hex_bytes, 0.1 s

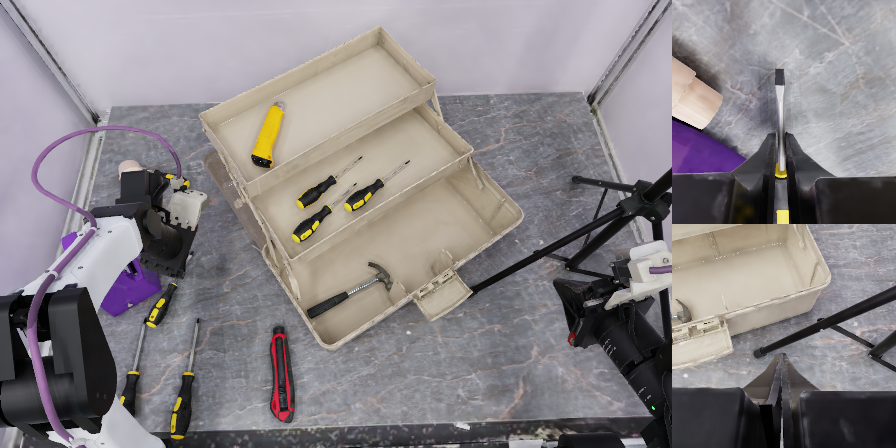R 294 596 211, -25 31 92, 96 0 27, 0. L -304 817 319, 7 97 24, 95 2 -32, 5. Camera 842, -1 89 45, 100 1 0

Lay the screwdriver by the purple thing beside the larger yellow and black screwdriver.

800800800800800800FFF80885177B8128087E3FFF
